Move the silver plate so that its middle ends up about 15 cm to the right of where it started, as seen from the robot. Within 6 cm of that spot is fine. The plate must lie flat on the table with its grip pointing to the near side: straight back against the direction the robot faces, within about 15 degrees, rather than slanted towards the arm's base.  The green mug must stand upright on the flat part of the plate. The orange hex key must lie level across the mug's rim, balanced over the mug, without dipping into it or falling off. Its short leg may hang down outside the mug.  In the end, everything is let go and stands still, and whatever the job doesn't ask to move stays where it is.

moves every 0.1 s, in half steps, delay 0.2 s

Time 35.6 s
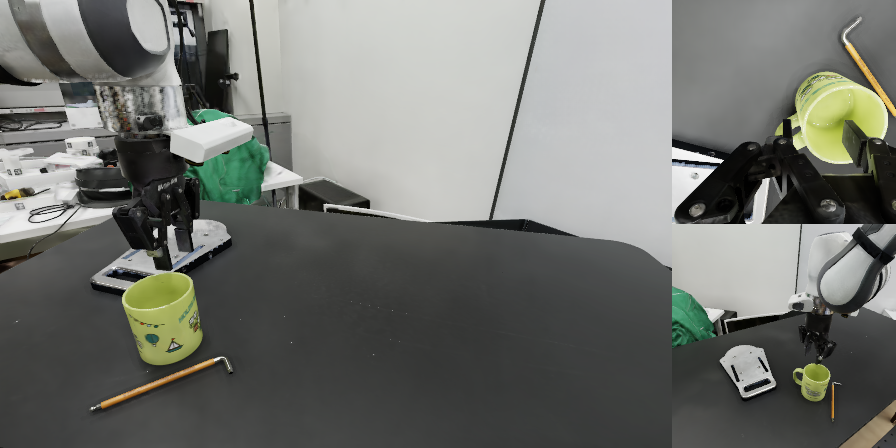C525 R444561351501600498485498401047e447414269

R487526515504504505500
R488526516504504505500
R488524518504504505500
R486526517503504503500
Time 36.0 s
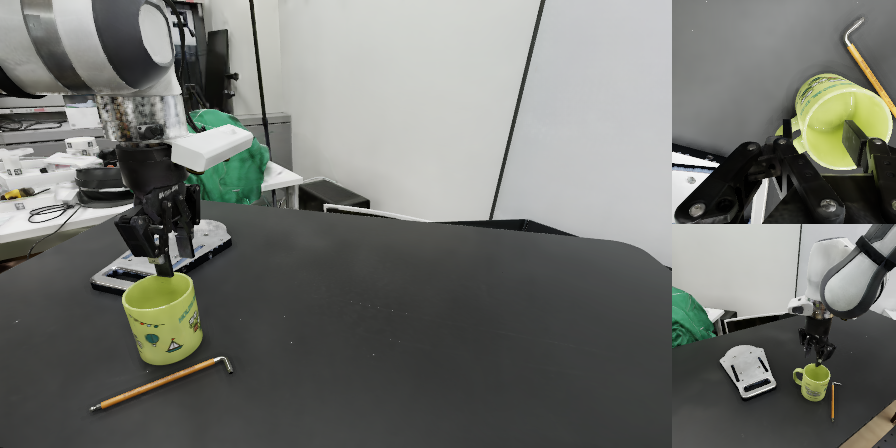C525 R444564351502600498486498401047e450415271

R486528517503504503500
R486526517503502503500
R486528517504502505500
R486530517504502505500
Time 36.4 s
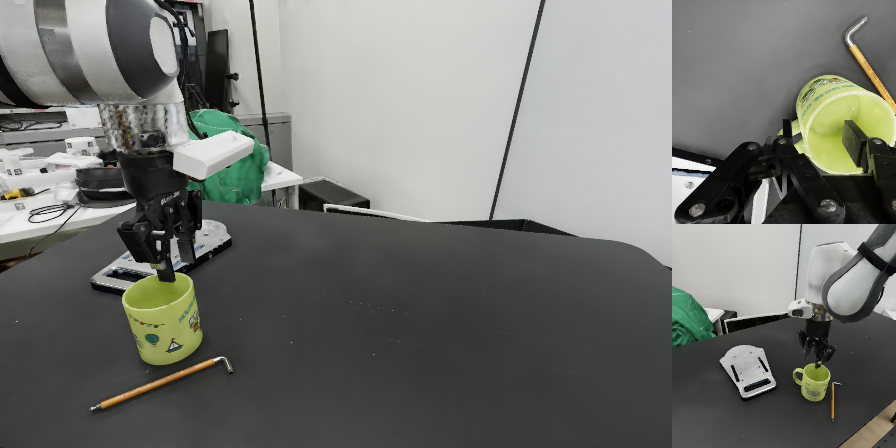C525 R444566351502600498485498401047e452416273

R488528516504504505500
R488530516504504505500
R488530516503504503500
R487528515
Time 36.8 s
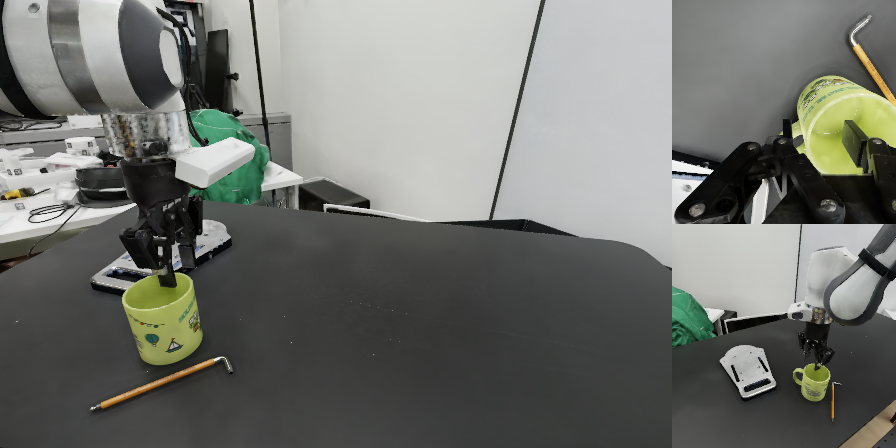C525 R444568351501600498486498401047e454417275

R485530515
R485532515
R485530515503502503500
R486530513504502505500
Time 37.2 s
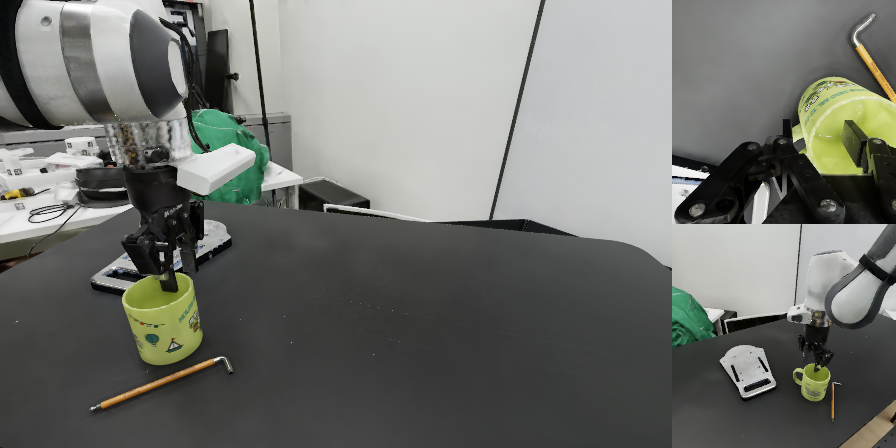C525 R444570351502600498485498401047e456418277

R486530513504502505500
R488526512503502503460
R488522512503504503460
R486518513503504503460
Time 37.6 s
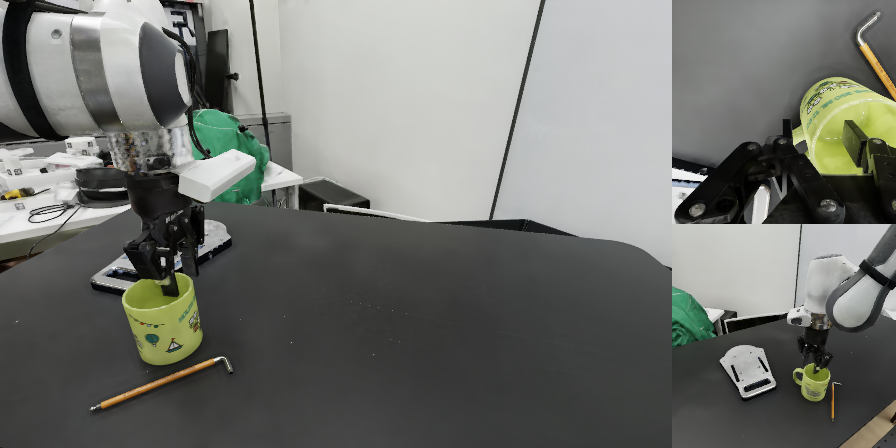C525 R444572351501600498486499401045e457419278

R486516513503502503465
R488516512503502503474
R488516512503502503484
R488516508502502504492
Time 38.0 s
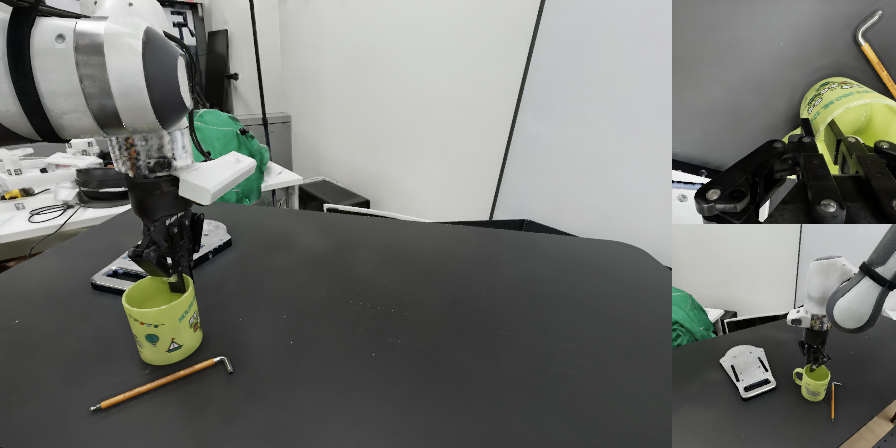C525 R444573352501600499485499401012e457420279

R491516504502502504494
R491516504502502504494
R500500500500500500494
hold
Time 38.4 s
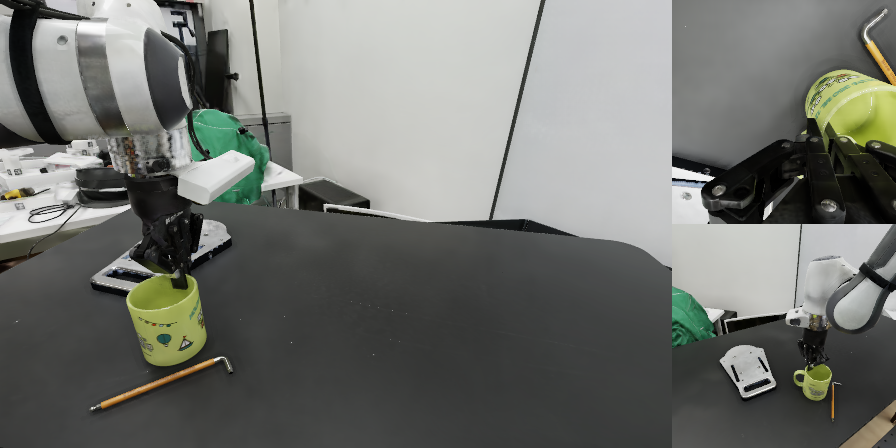C525 R444573352502600500485500401006e457420279

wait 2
R500478500
R500456500
R493422518
R491396535
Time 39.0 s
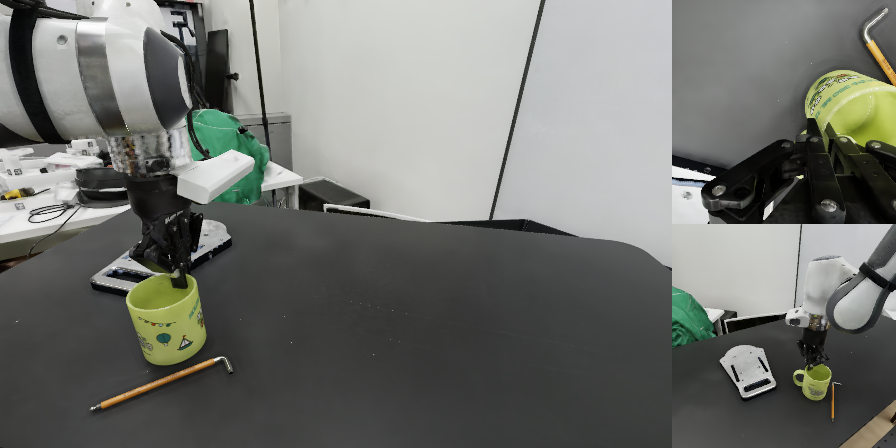C525 R443572353501600500485500401006e457419279

R483408569499496492494
R472430595499496492494
R460460612498498495494
R453482621
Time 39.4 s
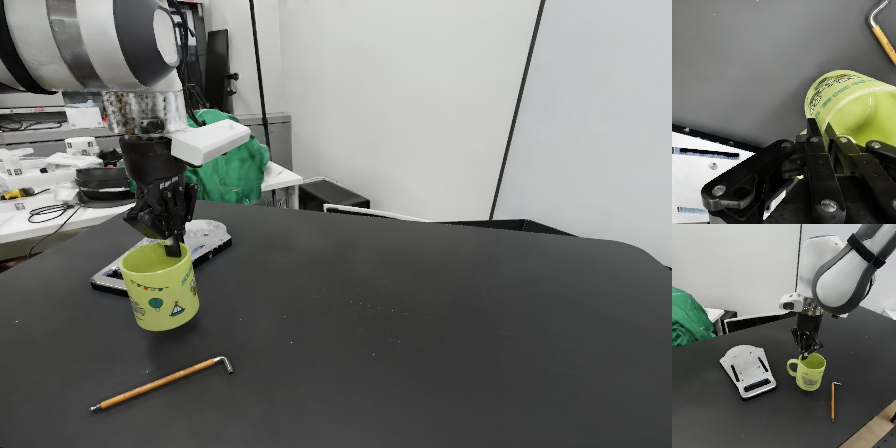C525 R440561360500600501485501401006e453417275

R450498629
R448508635
R448510639
R448510644
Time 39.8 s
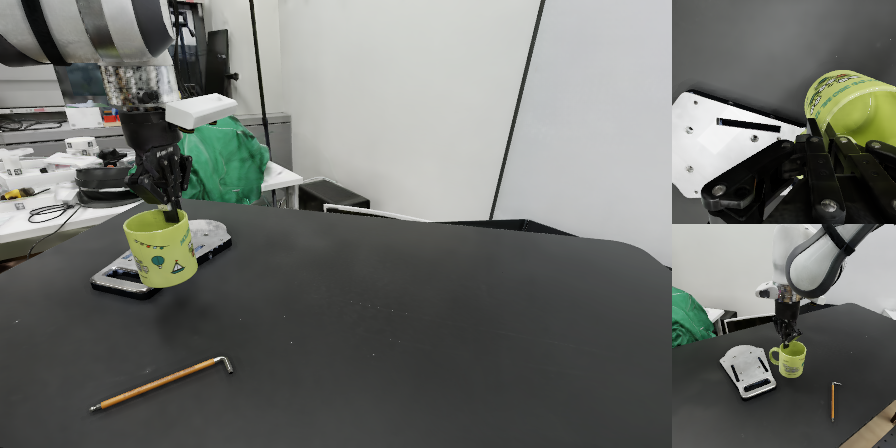C525 R433556376503600501486502401006e455421283

R450508643
R449508641
R449510641
R450514643
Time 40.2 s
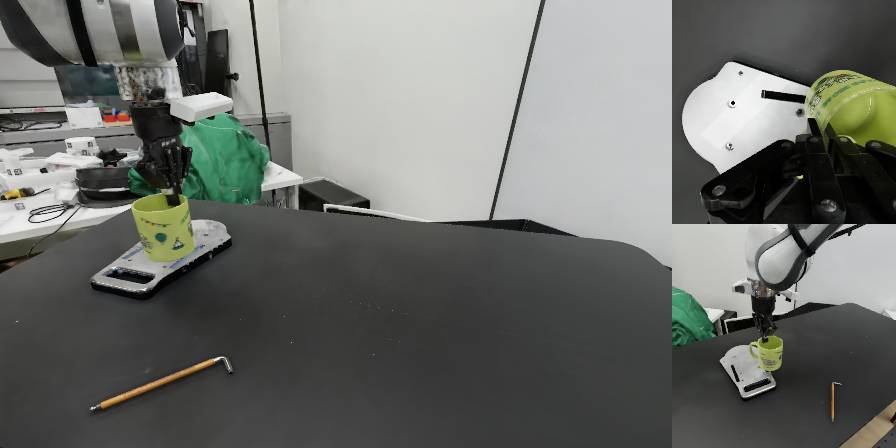C525 R426557395501600501486501401006e457432297

R460528621
R469540597
R482544563
R494540540
